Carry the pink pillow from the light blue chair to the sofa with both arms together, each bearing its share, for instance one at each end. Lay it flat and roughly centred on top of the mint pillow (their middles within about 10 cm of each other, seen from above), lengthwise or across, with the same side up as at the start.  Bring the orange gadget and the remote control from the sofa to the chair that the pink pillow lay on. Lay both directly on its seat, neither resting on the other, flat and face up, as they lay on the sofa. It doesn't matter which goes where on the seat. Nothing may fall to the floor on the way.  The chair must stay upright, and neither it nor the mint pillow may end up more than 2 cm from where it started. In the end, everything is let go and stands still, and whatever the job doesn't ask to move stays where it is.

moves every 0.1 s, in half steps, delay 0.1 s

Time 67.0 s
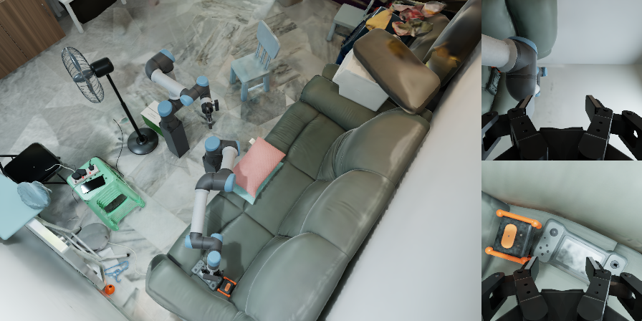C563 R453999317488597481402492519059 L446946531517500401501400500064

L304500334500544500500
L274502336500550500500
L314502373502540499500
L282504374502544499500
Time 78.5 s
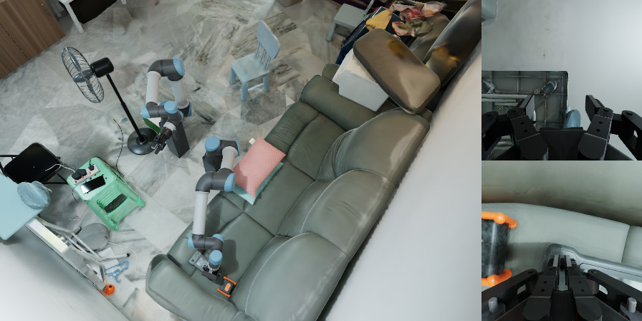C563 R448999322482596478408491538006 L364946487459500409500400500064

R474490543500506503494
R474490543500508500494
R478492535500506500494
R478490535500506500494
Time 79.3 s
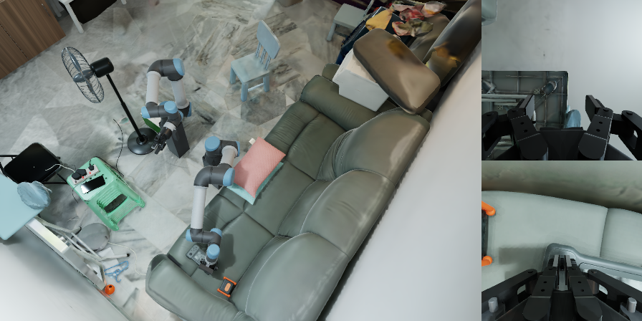C563 R443999331480596479410491543006 L364946487459500409500400500064

R477488544498506501494
R477488544498506501494
R480490535497506500494
R480490535497506500494
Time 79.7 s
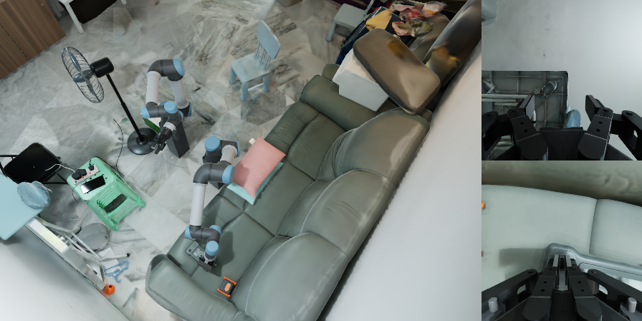C563 R440999337480596479411491545006 L364946487459500409500400500064

R480488535497506500494
R480488538497506500494
R480488541497506500494
R478488542497506500494
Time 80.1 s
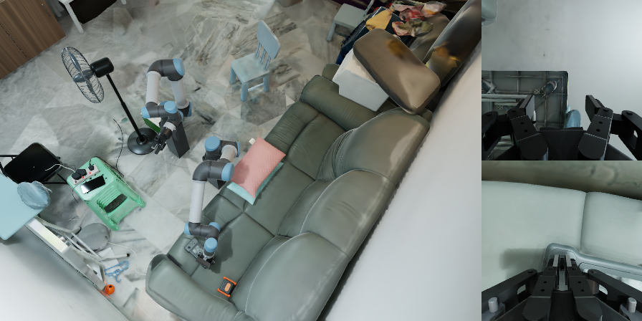C563 R438999341479596479412491547006 L364946487459500409500400500064

R478488542497506500494
R478488542497506500494
R482488534
R483488536499506498494
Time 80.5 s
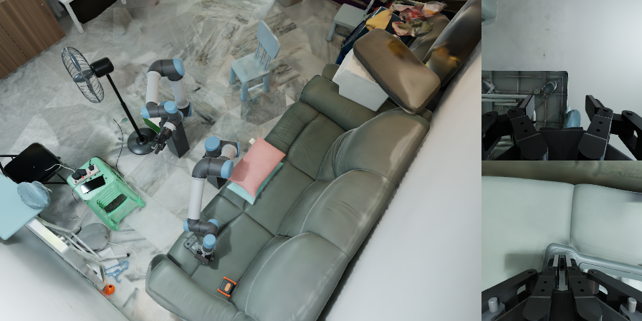C563 R436999346479596479413492549006 L364946487459500409500400500064

R483488536496506498494
R483488538496506498494
R483488541496506498494
R481488543496506498494
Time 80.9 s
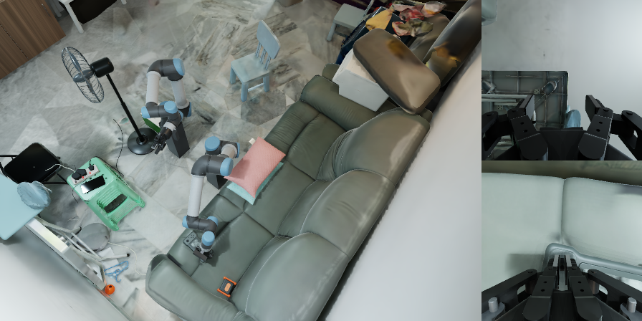C563 R434999351479596479414493551006 L364946487459500409500400500064

R480488544496506498494
R480488544496506498494
R483488536
R483488536
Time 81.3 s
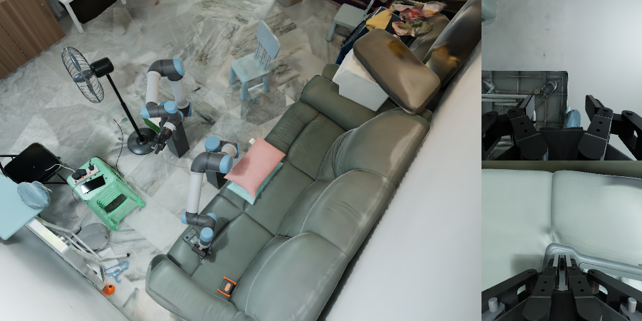C563 R431999357480596479415494553006 L364946487459500409500400500064

R483488536497504500494
R485488537497504500494
R483488538496504498494
R485490537496506498494
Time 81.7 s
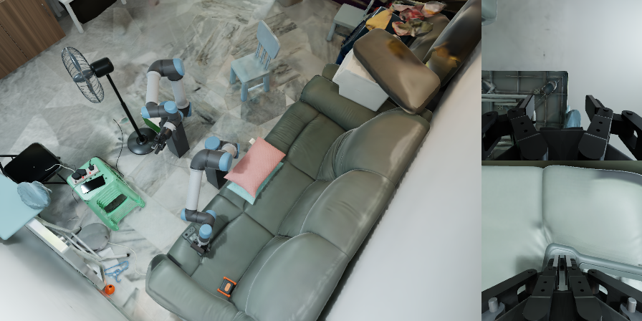C563 R429999361480596478416495554006 L364946487459500409500400500064

R485490534496504498494
R485490532
R487490527497504500494
R488490526
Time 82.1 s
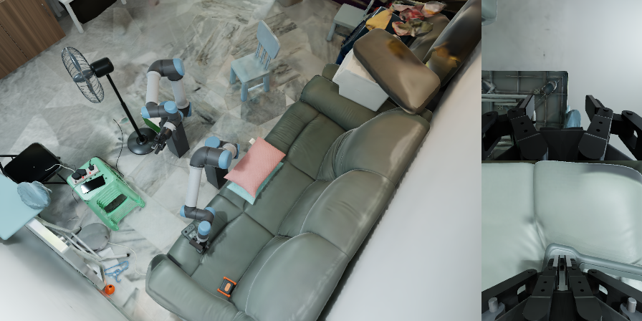C563 R428999365480595478417496556006 L364946487459500409500400500064

R490492522
R491492521497504500494
R492492518
R492492518
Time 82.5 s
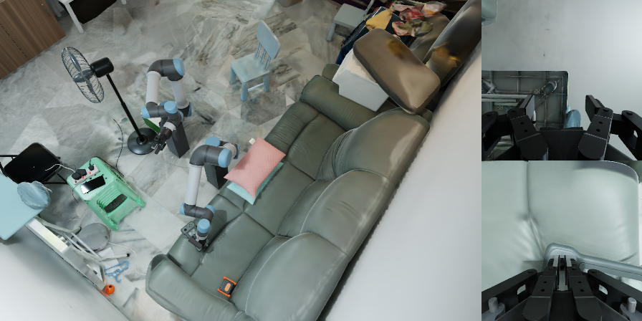C563 R426999368480595478418496557006 L364946487459500409500400500064

R492492515
R493492514
R494492511499502498494
R495494510
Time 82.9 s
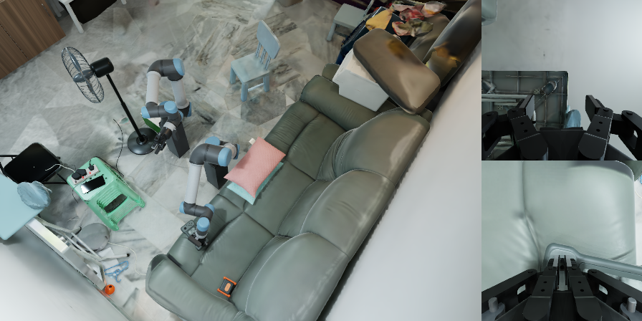C563 R426999370480595477418497558006 L364946487459500409500400500064

R495494510
R497494508
R497494508
R495494507
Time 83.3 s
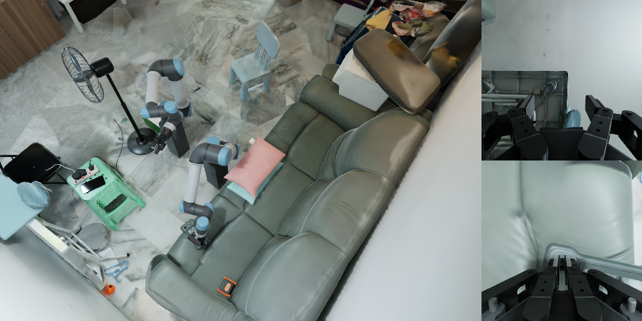C563 R425999371481596478419497558006 L364946487459500409500400500064

R495494507497502500494
R495494507
R495494507
R495494507
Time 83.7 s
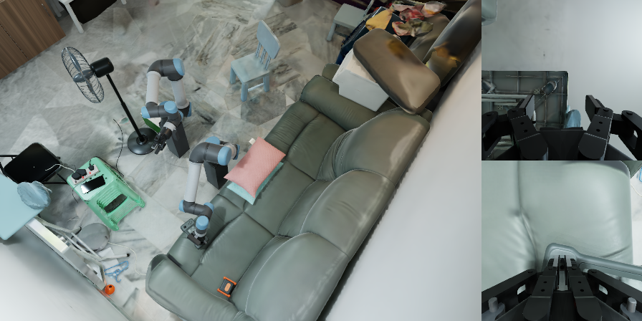C563 R425999372481596477419497558006 L364946487459500409500400500064

R497494505
R497494505
R497494505
R497494505
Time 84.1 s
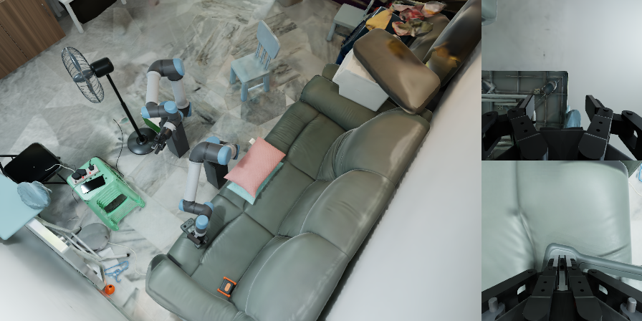C563 R424999373481595477419498559006 L364946487459500409500400500064

R497494503
R498494501
R500494500
R500494500
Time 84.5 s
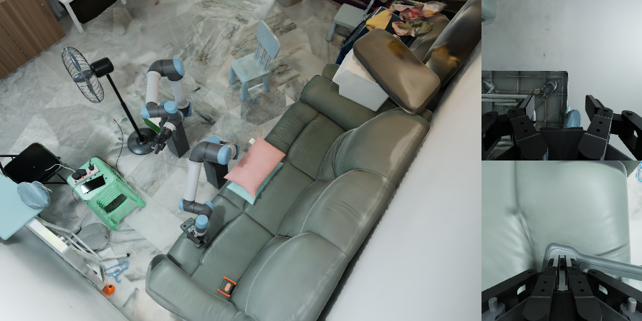C563 R424999374481595477419498559006 L364946487459500409500400500064

R500494500
R499496498
hold
hold
hold
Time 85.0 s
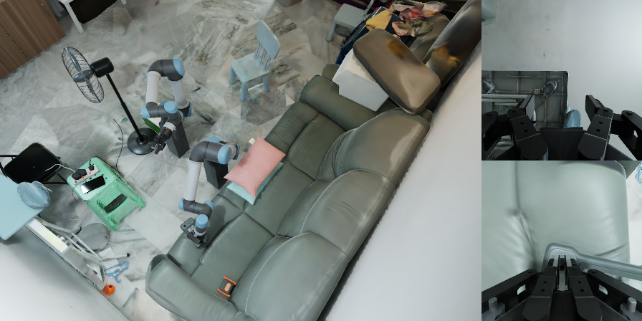C563 R424999374481595477419498559006 L364946487459500409500400500064

hold
L503504492500498500500
L511514470500494500500
L523532435500486500500
L538554391500478500500
L551578348498468501500
L563606313498460501500
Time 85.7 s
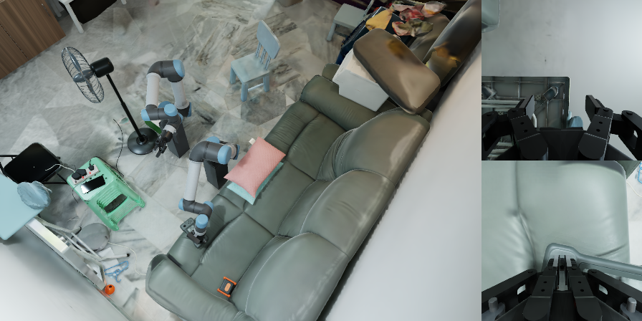C563 R424999374481595477419498559006 L367949481464500407500400500064

L572634284498452501500
L558612328500460500500
L562634317500456500500
L563660313500450500500
